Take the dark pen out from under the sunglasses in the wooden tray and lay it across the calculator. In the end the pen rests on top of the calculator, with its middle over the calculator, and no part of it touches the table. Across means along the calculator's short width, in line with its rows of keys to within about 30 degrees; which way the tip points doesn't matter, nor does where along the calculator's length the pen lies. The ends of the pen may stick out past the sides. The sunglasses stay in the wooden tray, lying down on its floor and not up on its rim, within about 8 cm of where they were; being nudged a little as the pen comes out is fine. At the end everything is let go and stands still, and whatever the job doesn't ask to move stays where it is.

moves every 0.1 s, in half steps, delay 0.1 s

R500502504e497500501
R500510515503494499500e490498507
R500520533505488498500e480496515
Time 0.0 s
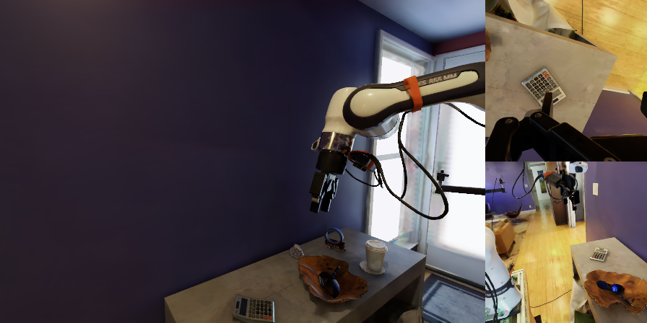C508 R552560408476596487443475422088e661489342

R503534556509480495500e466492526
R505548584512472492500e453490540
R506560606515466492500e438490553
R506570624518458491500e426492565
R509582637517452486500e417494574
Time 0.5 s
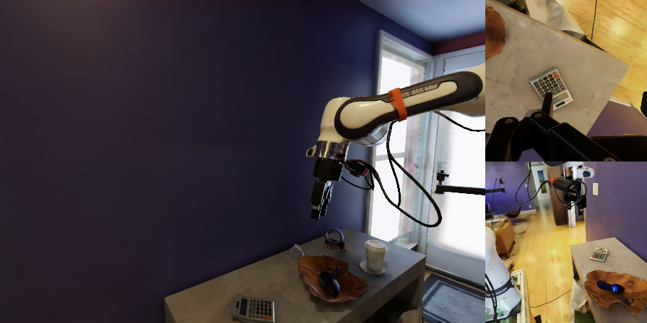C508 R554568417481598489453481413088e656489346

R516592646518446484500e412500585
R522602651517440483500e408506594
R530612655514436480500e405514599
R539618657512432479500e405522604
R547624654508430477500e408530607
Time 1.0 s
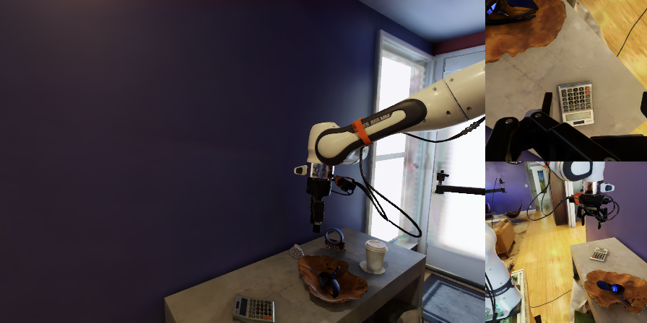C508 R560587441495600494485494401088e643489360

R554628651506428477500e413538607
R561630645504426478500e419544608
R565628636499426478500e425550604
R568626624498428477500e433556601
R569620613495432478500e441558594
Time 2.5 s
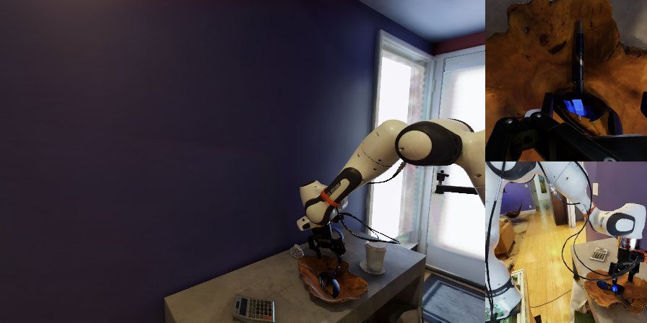C508 R591638482529596498567478429088e619508396

R499496517
R499496517
R498498514
R499500511
R501502507
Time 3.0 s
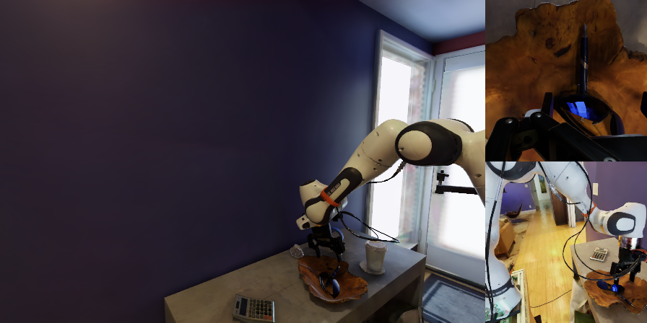C508 R591638483529596500568479430088e619508396

hold
hold
hold
hold
hold
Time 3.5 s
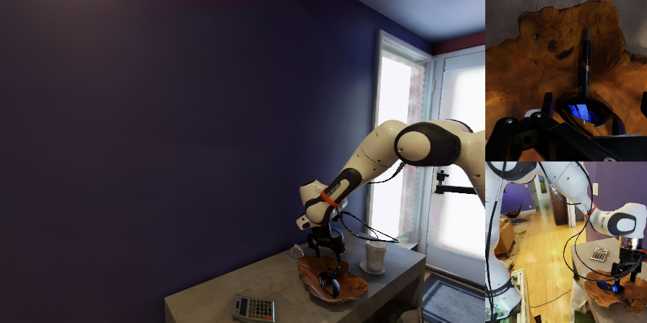C508 R591638484529596500569479430088e618509396

hold
R501508498500500500460
R503520497500500500460
R506536496500500500460
R511550496500500500460
R514558493500500500460
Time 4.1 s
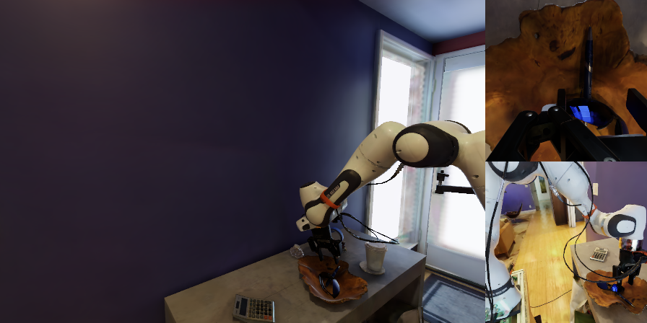C508 R591641484529596500569479430060e618509397

R517558492500500500470
R517550492499500502479
R514532493499502502489
R512524492
R511520494
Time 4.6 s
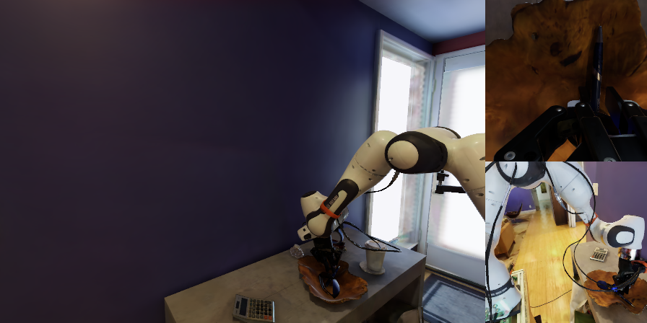C508 R594650485529596500569479431025e616513401

R510520493
R510520492
R510516492
R510516492
R510518492
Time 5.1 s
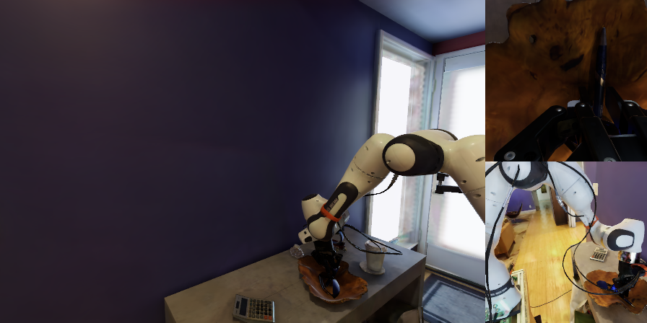C508 R594653485529596500569479431025e615515402

R509516491
R509512491
R507508490
R507504490
R506502492
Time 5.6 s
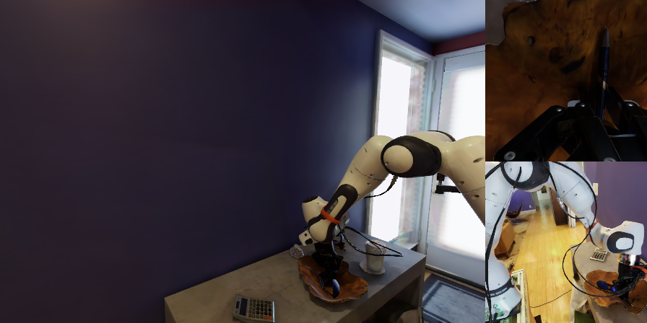C508 R595655485529596500569479431025e615516402

R506502492
R506502492
R506502492
R506502492
R506502492499502502475
R506502492499502502475
R506502492499502502479
R502498492499500502489
R500498491499500502490
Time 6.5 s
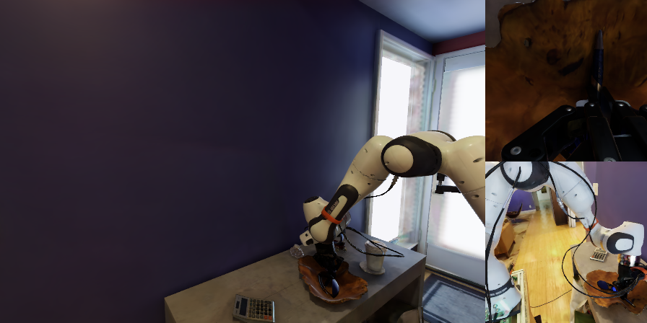C508 R596655485529596500569479431010e615516403

R500498491500500500490
R499498493498500499490
R499498493
R500498496
R500498496
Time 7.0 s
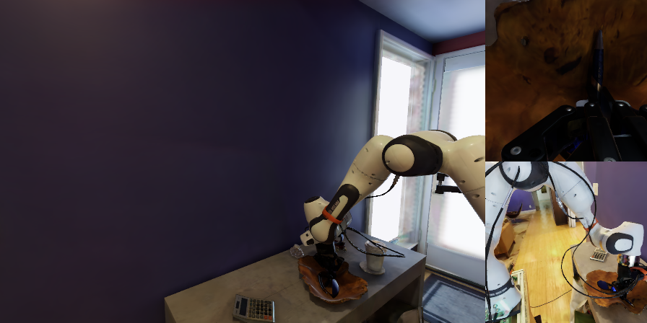C508 R596655484528596500569480431010e615515402

hold
R496484498506500492490
R494470499513500486490
R501468507512502488490
R510468516509502491490
R529468533504502495490
R544468547504504495490
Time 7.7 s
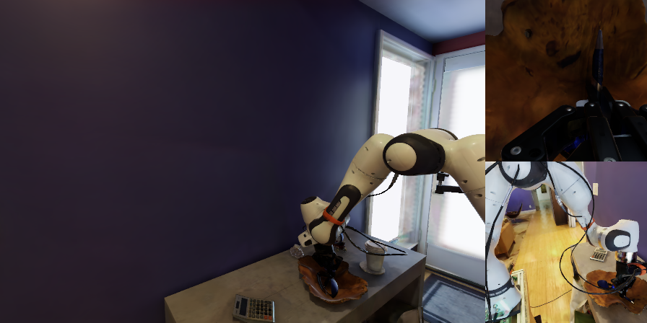C508 R595653484532595505569480430010e615514401

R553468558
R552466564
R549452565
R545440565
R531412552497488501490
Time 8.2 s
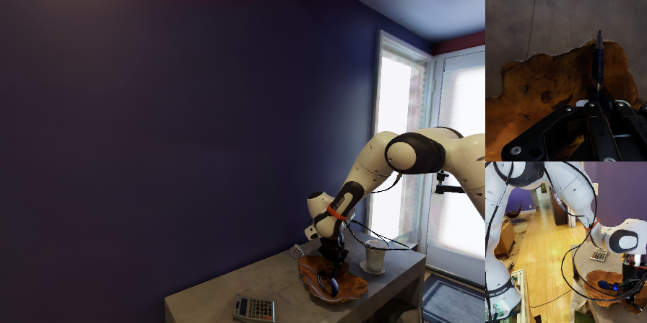C508 R604649492533594505567481428010e618513401

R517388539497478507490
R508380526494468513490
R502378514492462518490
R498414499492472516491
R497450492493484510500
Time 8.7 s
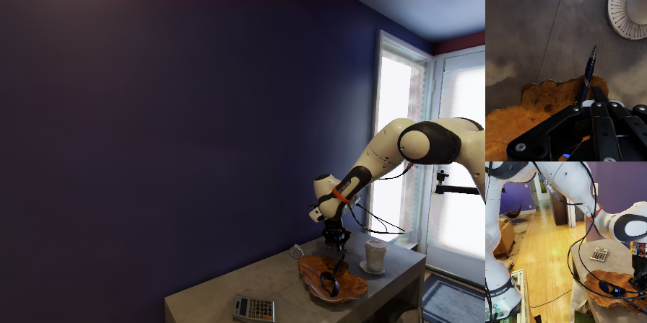C508 R608629499526596510579484441000e625507398

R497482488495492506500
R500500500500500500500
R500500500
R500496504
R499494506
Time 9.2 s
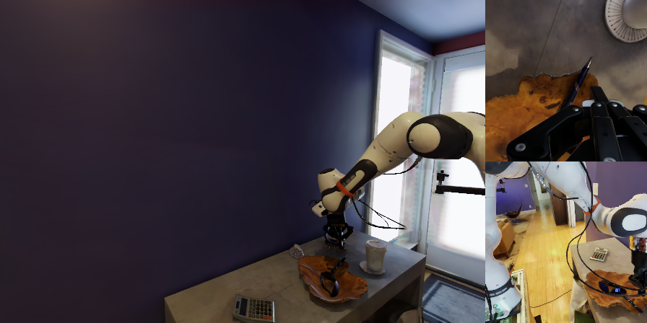C508 R609627498525596509581484444000e627504395

R498494508
R498494508
R489508499512514503523
R479522493520526505523
R480524491518522504520
R480530482520524505510
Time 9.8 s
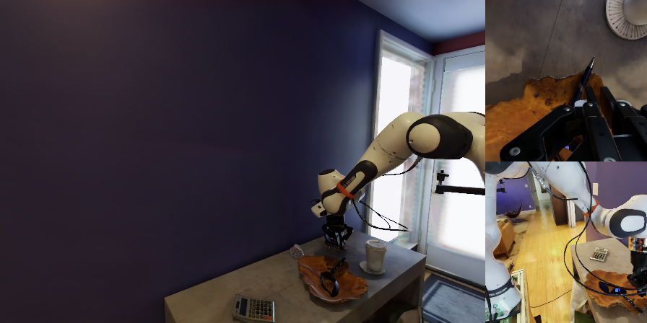C508 R607629497525596513576489436022e626504394

R481530484520524505500
R484528486521524503500
R490520489514518502500
R491516491513516501500
R493514497513514501500
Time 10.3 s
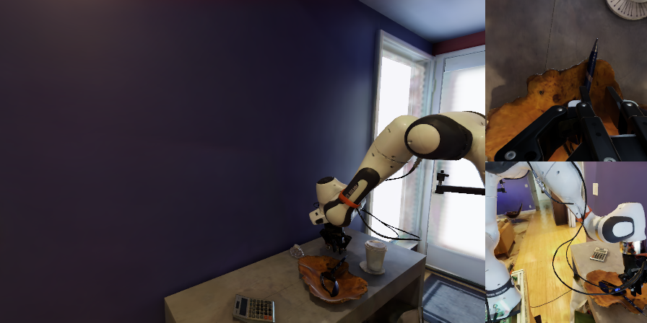C508 R604634494525595519567497425023e624504393

R492514498513514501500
R490516498513512500500
R490518498513512500500
R490520498513512500500
R493518501509510500500
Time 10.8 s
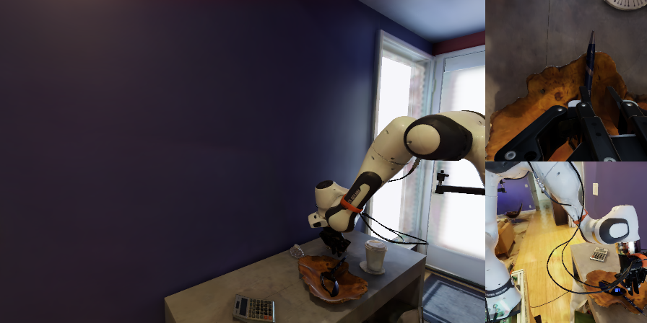C508 R602636492527593523560503420023e623504392

R496514505506506501500
R499510511
R500510513
R501510512
R499510511
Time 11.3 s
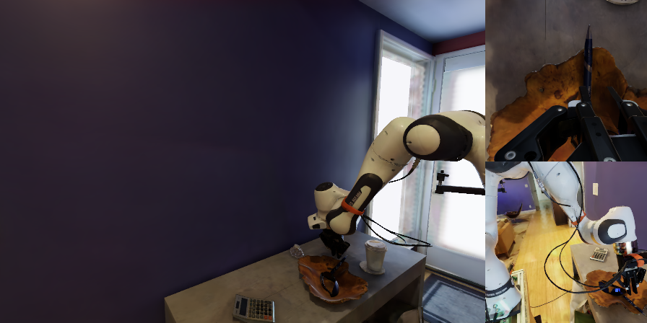C508 R602636492527593524557505418023e622504392

R498510508
R498508508
R499504506
R499500506
R499496506
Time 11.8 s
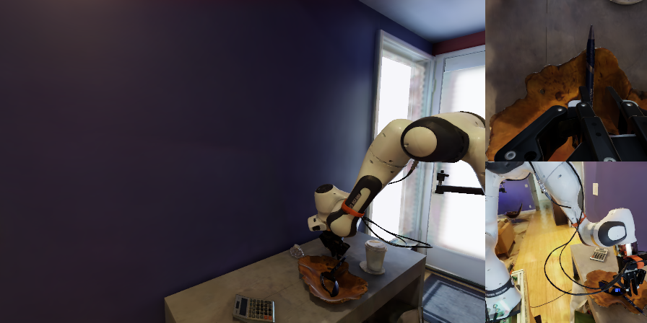C508 R602638492527593525558505418023e621505392

R497496505
R498496504
hold
hold
hold
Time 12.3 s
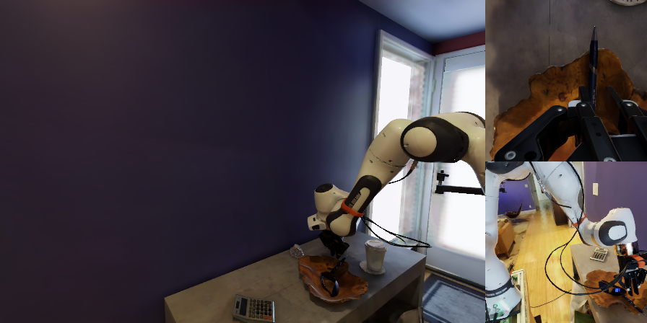C508 R601638493527593526558506419023e621505393

hold
R504508502
R505514503
R508526506
R511534510
R511540514
R510540516
R510536516
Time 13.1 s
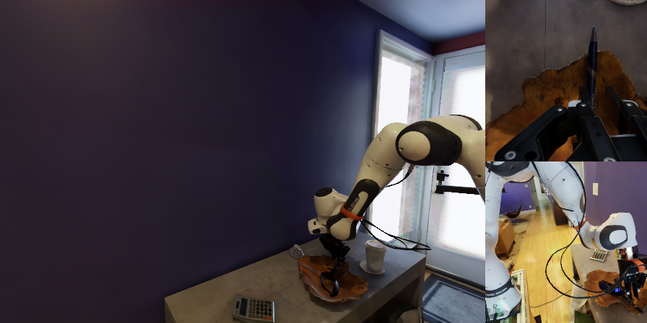C508 R603642493528593525558504418023e619507394

R507524514
R505520513
R503516512
R504518511
R505516509
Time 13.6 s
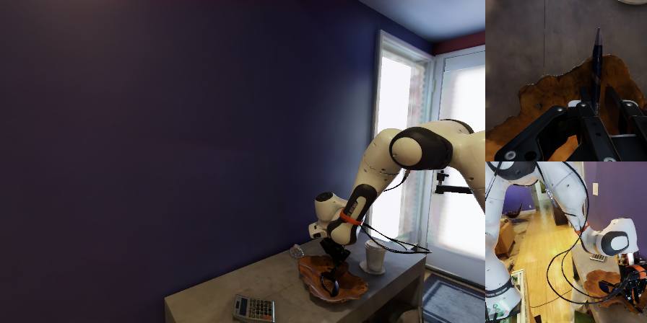C508 R604647495529592525558504419023e617510397

R505518509
R505516509
R503512508
R501508507
R499504506
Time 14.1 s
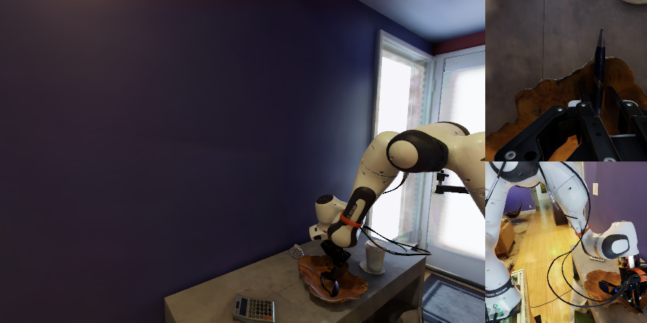C508 R605649496529592525558504419023e617511399

R499502506
R500502504
hold
hold
R497502497
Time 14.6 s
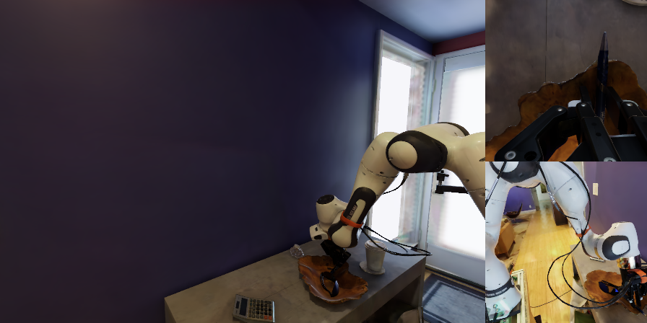C508 R605649497528593526558505419023e617511399

R497502497
R497502497
R497502497
R500502496
R500502496
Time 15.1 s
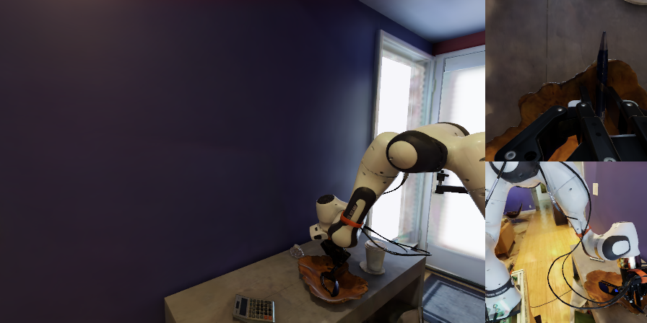C508 R605649497527593526558505418023e617512399

R500502496
R500502496
R502504492
R503506488
R503504488501500498477
R503504488501500498477
R502504490501500498480
R503500495501500498489
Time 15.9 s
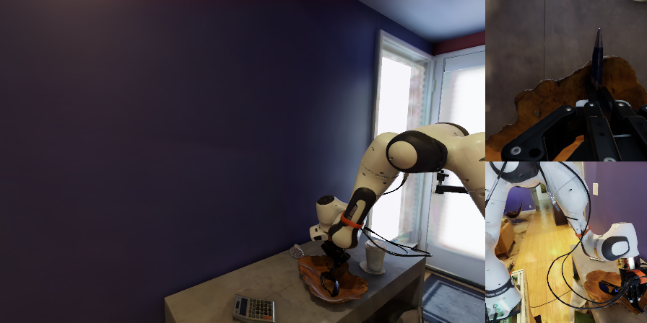C508 R605650496527593525558505418010e617512399

R503500495501500498490
R503500495501500498490
R503500495
R503500495
R503500495
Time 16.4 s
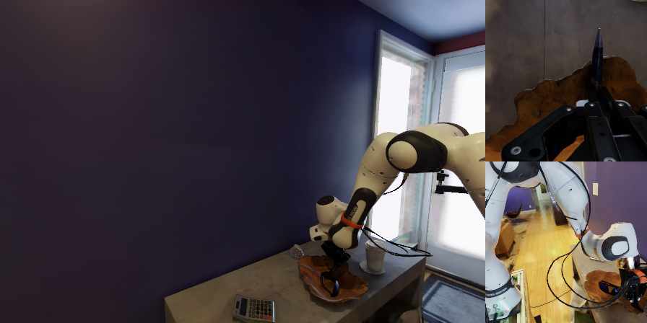C508 R605650496528593526558505418010e617512399

R503500495
hold
hold
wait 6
R509486504
R516472508
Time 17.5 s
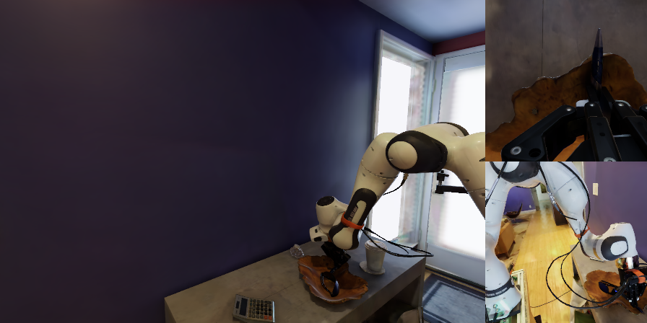C508 R605650495528593526558505418010e617511399

R522444515
R526418519
R521394516496486505490
R511380510490476507490
R503382499486466511490
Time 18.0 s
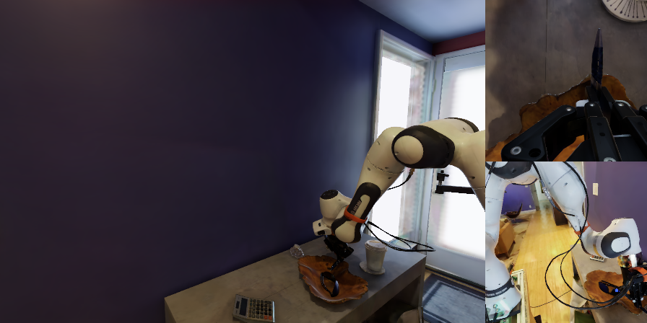C508 R609642498527592527560506420010e621508397

R496388494483460514490
R492418490484468510490
R492448488489480506490
R490472489492490503490
R485486489494494504490
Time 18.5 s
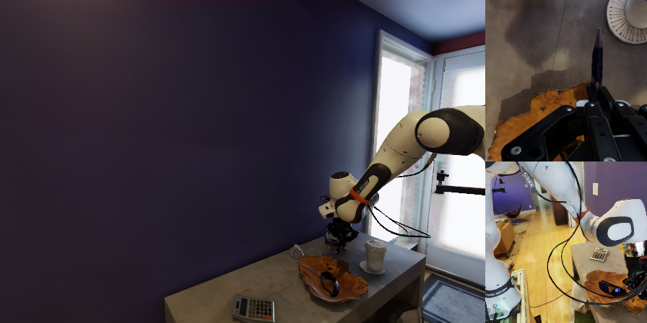C508 R611628499518595526572505431010e630501391

R485490493494496504490
R488488497497496503490
R491486500
R495486502
R497490503
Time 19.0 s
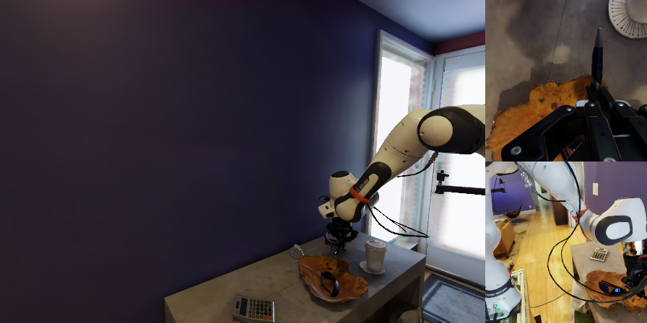C508 R609627497516596524574504433010e631500390

R500494504
R500500504
R500502504
R498504504
R498504504
R498504504
R500504504
R500504504
R500504504
R500504504
R501504503
R499504502
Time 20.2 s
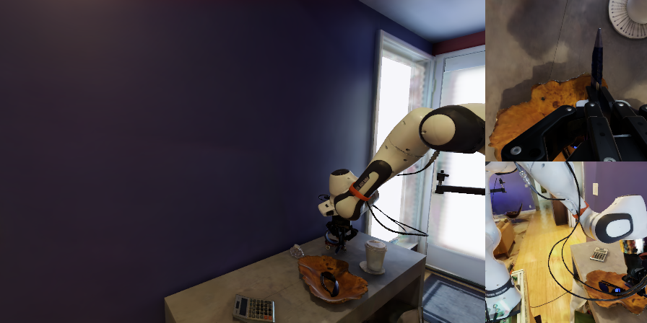C508 R609626498516596524574504433010e631500389

hold
hold
hold
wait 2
R440508487496490500490e482508505
R290532444485462504490e441526512
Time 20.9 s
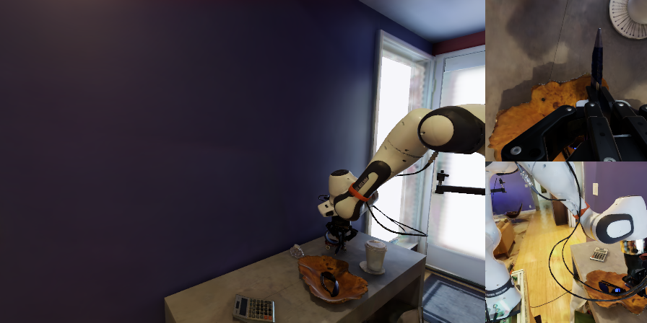C508 R608626498516596524574504433010e628501390

R295530447485464504490e441526512
R151558369473438505490e395548513
R244548396479452503490e419542513
R156564305468430507490e387560505
R263548355476448504490e419546504
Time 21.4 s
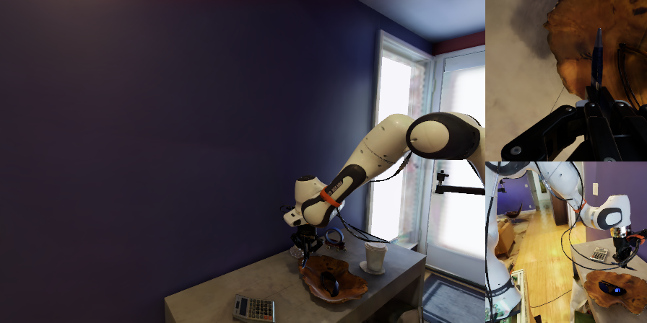C508 R556634476506599514592500460010e616506390

R227550285468438507490e404556493
R323534354479456503490e434542496
R349526359480462504490e443538494
R418516425488476501490e465526499
R462508469493486501490
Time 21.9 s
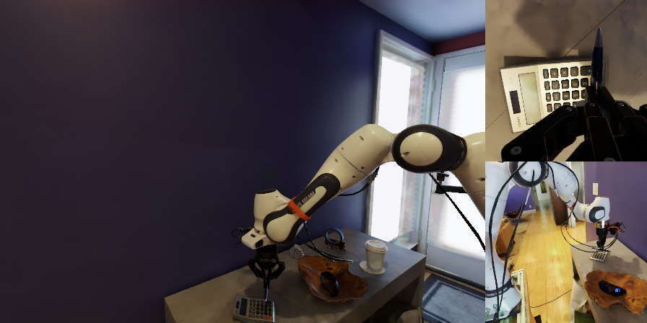C508 R517640443500600501599500488010e604512389

R490504498496494500490
R500500509
R502500505
hold
hold
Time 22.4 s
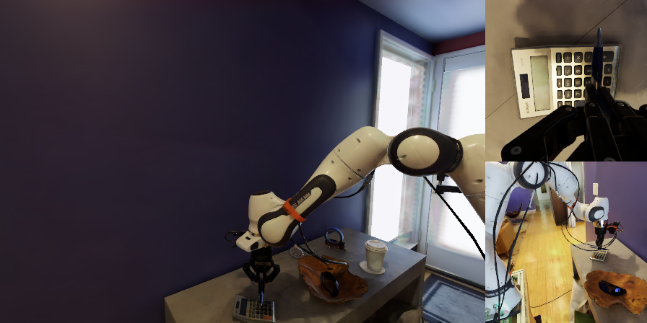C508 R516641442500600499599500490010e602514389

hold
hold
hold
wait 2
R496528498e486512502
R491580496e461540504
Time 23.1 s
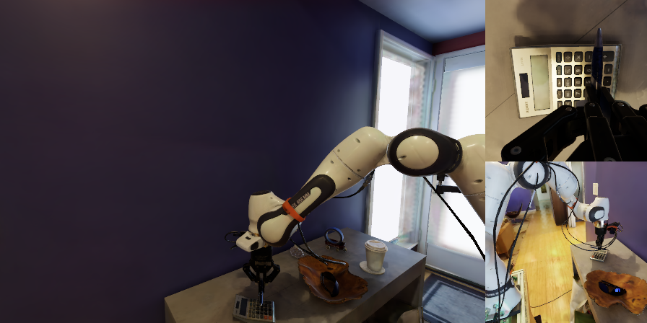C508 R516641442500600498600499490010e601515389

R487606494e447552504
R484590497e453546502
R482558501
R482522505505498504490
R485498508505498504490
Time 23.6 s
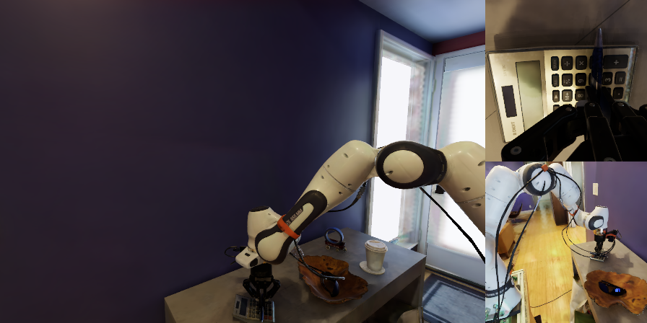C508 R516655440502600497599497490010e596521390

R488492508505500504490
R491494505505500504490
R495498502
hold
R502502496
